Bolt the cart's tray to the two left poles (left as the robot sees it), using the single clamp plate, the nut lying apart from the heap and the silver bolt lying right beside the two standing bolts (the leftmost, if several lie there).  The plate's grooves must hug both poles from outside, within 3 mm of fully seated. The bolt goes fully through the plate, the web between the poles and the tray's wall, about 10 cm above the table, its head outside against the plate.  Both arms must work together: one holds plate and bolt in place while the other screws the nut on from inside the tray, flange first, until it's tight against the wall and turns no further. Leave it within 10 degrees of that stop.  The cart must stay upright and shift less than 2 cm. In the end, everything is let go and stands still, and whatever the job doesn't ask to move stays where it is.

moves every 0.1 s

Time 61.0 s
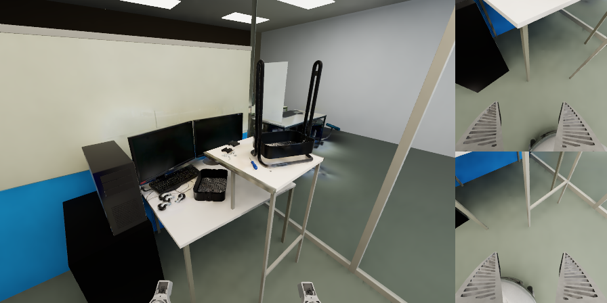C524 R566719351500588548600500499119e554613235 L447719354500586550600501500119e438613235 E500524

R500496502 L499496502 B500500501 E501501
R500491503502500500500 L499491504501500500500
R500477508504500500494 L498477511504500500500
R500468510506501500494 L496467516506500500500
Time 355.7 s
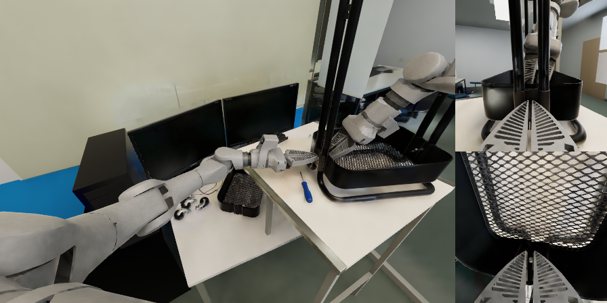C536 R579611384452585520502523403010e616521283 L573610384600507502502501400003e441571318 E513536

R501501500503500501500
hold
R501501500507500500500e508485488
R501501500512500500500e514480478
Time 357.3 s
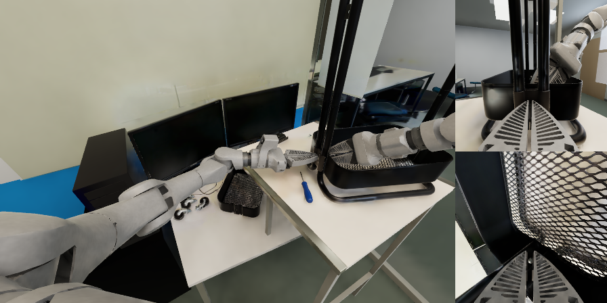C536 R579610384451563560501569428010e631520257 L573610384600507502501501400003e441571318 E513536

hold
Re501505498
Re501505498
hold
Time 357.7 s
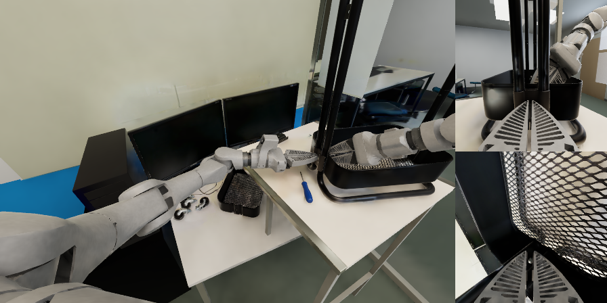C536 R579610384451563560501569428010e631521256 L573610384600507502501501400003e441571318 E513536

hold
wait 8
R499500500499500500500
R499500500497500500500
R498499501493500499500
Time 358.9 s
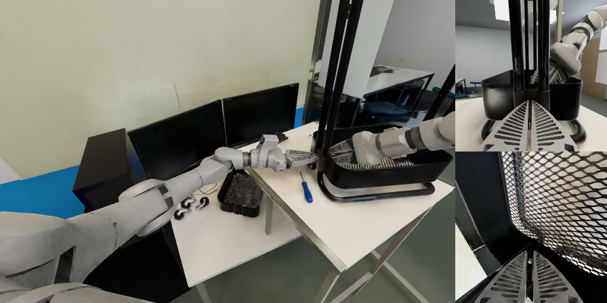C536 R579611384451565558500567426010e630520257 L573610384600507502501501400003e441571318 E513536

R498498501491500499500
R498497501490499499500
R498497501489499500500
R498497502489500500500
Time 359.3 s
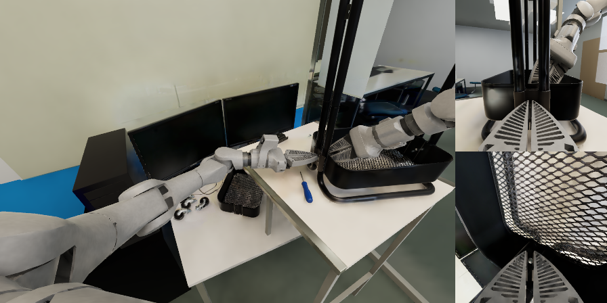C536 R579611383451573547501555416010e628518264 L573610384600507501501501400003e441571318 E513536

R498498502489500500500
R498498502488499500500
R498499502488499500500
R498499502489500500500
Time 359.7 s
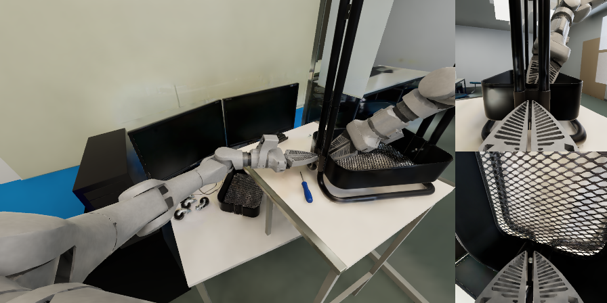C536 R579611383451581534501539408010e623517273 L573610384600507501501501400003e441571318 E513536

R498499503489500500500
R497499502490500500500
R497500502491500500500
R498500502493500500500
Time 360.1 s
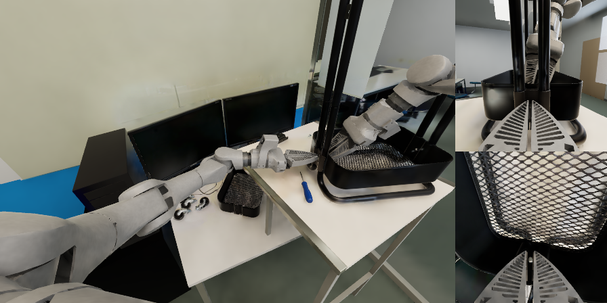C536 R579610383452585522502526403010e618520281 L573610384600507501501501400003e441571318 E513536

R498501502495500501500
R498500502
R498500501
R497499501
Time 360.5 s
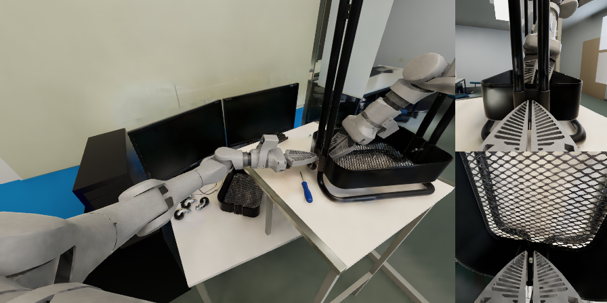C536 R579611384452585519502522403010e616522283 L573610384600507501501501400003e441571319 E513536

R497499501
R497499501
R497499501
R497499501
R497499501
R498499501
R499499501
R500499500501501501500
R500500500502501501500
R501500499503500500500
Re502491496
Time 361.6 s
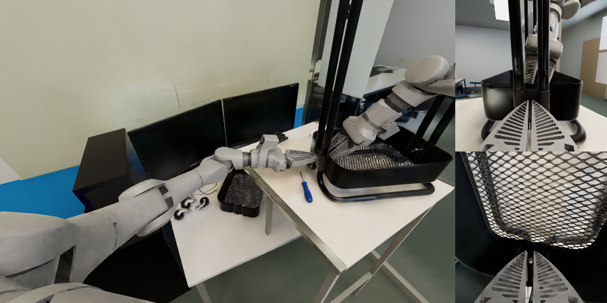C536 R579612383452585521501525403010e618520281 L573610384600507501501501400003e441571319 E513536

R501500499507500500500e508486488
R499495502512499501500
R499494500514499502500
R500495501516500501500
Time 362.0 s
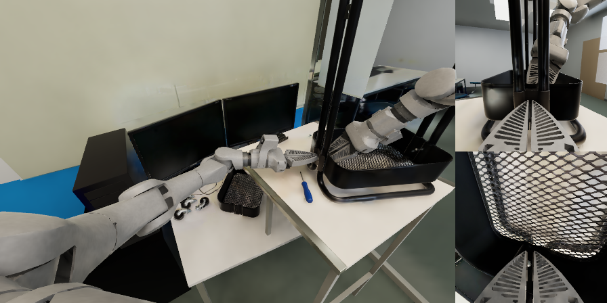C536 R579613383452580535502540409010e623516274 L573610384600507501501501400003e441571319 E513536

R500494500516500501500
R499493501516500502500
R499494502515500502500
R499495501514500501500
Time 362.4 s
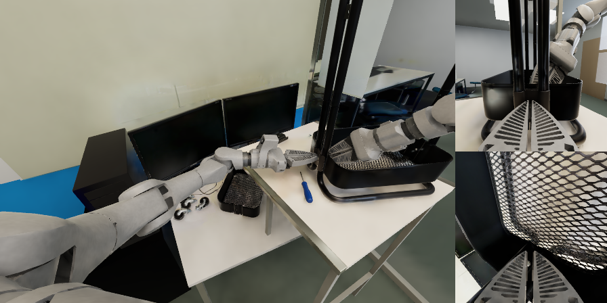C536 R580612383451571551502560420010e628516263 L573610384600507501501501400003e441571318 E513536

R498495502511500501500e511514478
R498495502509501501500e509516480
R498497501507501502500
R500500500504501501500
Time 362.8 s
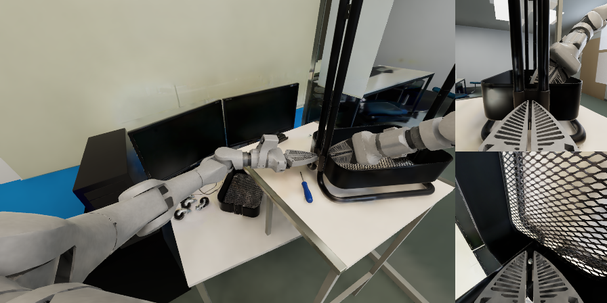C536 R579611384451563560501569428010e631520257 L573610384600507501501501400003e441571318 E513536

hold
hold
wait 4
R500500499
hold
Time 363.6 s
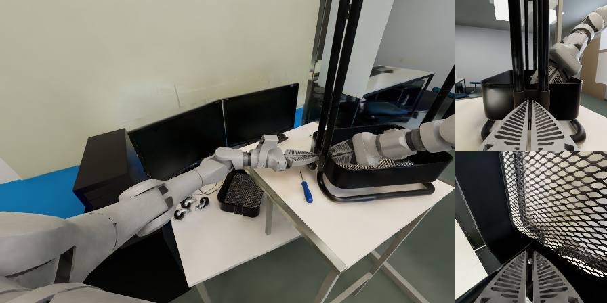C536 R579611384451563561500570428010e631520256 L573610384600507501501501400003e441571318 E513536

hold
hold
R500500499500499499496
hold
hold
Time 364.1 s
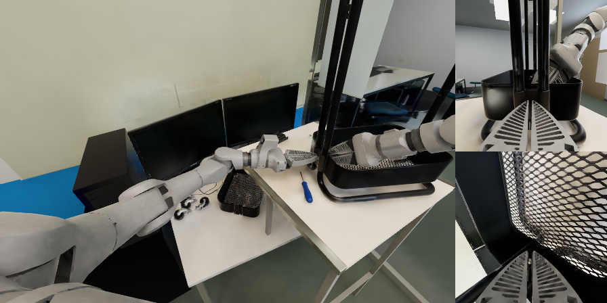C536 R579611383451563560501570428007e631520256 L573610384600507501501501400003e441571318 E513536

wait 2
R499498500499500500506
R499498501497500500500
R498497502494500500500
R498497503492500500500
